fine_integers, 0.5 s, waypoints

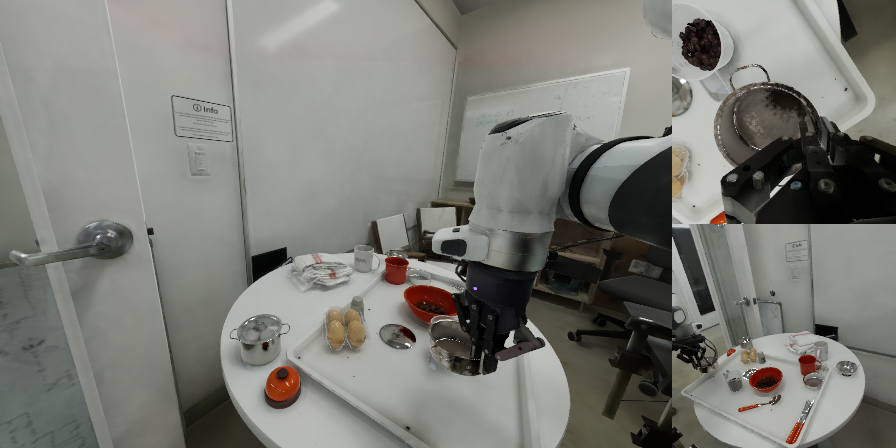R 428 236 152, -2 -2 -100, -84 54 0, 7. Camera 414 609 436, 62 -74 -24, -76 -65 2
42828,23633,15211,14959,-27362,138,719

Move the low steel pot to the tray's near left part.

41352,24996,4973,16384,-26722,-37,35
